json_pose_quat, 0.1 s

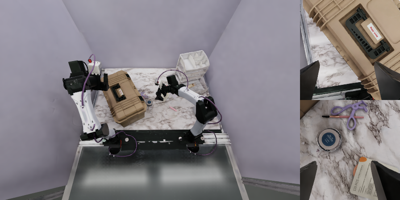R 355 -39 127, 23 78 -59, 96 -28 0, 85. L 269 339 372, 70 -12 -71, -17 -99 0, 86. Camera -173 42 953, 49 -2 -87, -2 -100 1
{"right": {"position": [0.355, -0.039, 0.127], "rotation": [0.273, -0.715, -0.532, -0.363], "gripper": 0.085}, "left": {"position": [0.269, 0.339, 0.372], "rotation": [0.031, 0.921, -0.078, 0.381], "gripper": 0.086}}

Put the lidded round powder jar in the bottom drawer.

{"right": {"position": [0.347, -0.017, 0.102], "rotation": [0.274, -0.682, -0.573, -0.362], "gripper": 0.086}, "left": {"position": [0.268, 0.339, 0.371], "gripper": 0.087}}
